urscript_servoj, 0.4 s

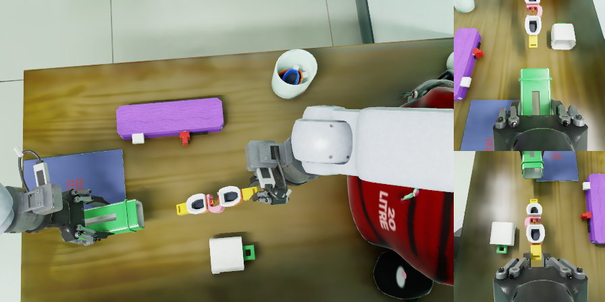R joints -111 -65 68 116 85 -25 -27, 354 -24 145, -1 33 -95, 100 4 0, 20. L joints 5 -3 46 -111 -30 14 57, 338 254 83, 3 -52 -85, -100 -7 1, 56. Camera 121 43 1229, 28 -2 -96, -9 -100 0
servoj([-1.9359, -1.1268, 1.1804, 2.0321, 1.4866, -0.4380, -0.4638]) # right
rq_move(199) # right
servoj([0.0921, -0.0513, 0.7958, -1.9351, -0.5286, 0.2452, 0.9894]) # left
rq_move(96) # left

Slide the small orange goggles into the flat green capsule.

servoj([-1.9727, -1.0546, 1.1418, 2.0296, 1.4307, -0.3052, -0.4732]) # right
rq_move(255) # right
servoj([0.0829, -0.0764, 0.7885, -1.9684, -0.5328, 0.3064, 0.9747]) # left
rq_move(212) # left
